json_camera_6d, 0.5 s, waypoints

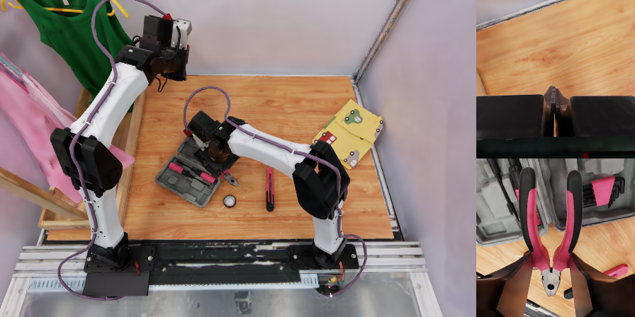R -54 39 840, -22 29 93, 68 -64 36, 44. L -170 -268 813, 22 -35 91, 95 28 -12, 0. Camera 844, 2 -47 -88
{"right": {"position": [-0.054, 0.039, 0.840], "rotation": [-0.704, -0.708, 0.055, 0.677, -0.645, 0.356], "gripper": 0.044}, "left": {"position": [-0.170, -0.268, 0.813], "rotation": [0.216, -0.894, -0.394, 0.951, 0.283, -0.121], "gripper": 0.000}}

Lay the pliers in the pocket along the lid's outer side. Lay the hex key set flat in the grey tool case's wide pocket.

{"right": {"position": [-0.119, 0.047, 0.827], "rotation": [-0.754, -0.657, 0.000, 0.610, -0.701, 0.370], "gripper": 0.030}, "left": {"position": [-0.176, -0.282, 0.794], "rotation": [0.195, -0.877, -0.439, 0.955, 0.272, -0.120], "gripper": 0.000}}
